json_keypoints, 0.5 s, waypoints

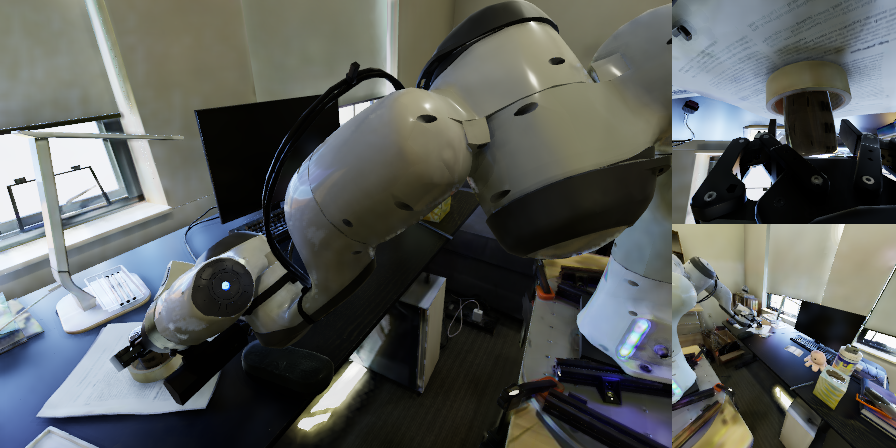R 716 407 53, 78 2 -63, -2 100 0, 73. Camera 154 598 499, 51 -74 -44, -84 -54 -5
{"arm": {"points": [623.0, 405.1, 128.8, 717.1, 360.6, 53.2, 715.0, 453.5, 52.9]}}

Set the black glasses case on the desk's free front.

{"arm": {"points": [587.0, 403.2, 176.4, 679.3, 358.4, 99.0, 677.4, 450.4, 98.3]}}
